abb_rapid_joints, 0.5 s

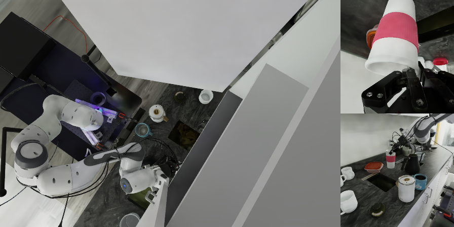R joints 100 -46 -98 -134 -19 171 -51, 634 92 187, 50 57 -66, -79 61 -7, 12. Camera 539 140 1327, -10 13 -99, 83 55 -1
MoveAbsJ [99.9,-46.4,-98.5,-133.9,-18.8,170.9,-51.2], vmax, fine, tool0;
g_MoveTo 11.7;

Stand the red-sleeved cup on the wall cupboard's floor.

MoveAbsJ [61.6,-39.5,-54.2,-145.7,-18.4,162.6,-26.4], vmax, fine, tool0;
g_MoveTo 0.1;
